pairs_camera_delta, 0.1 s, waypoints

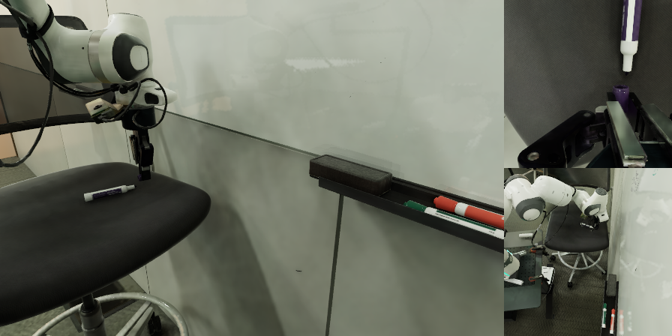R -259 13 817, 0 94 35, -48 -31 82, 17. Camera 336, -1 -93 -37

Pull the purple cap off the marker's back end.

position x=+2 y=+8 z=+17 rotation rx=+1.2 ry=-0.1 rz=-0.5 grip=-16
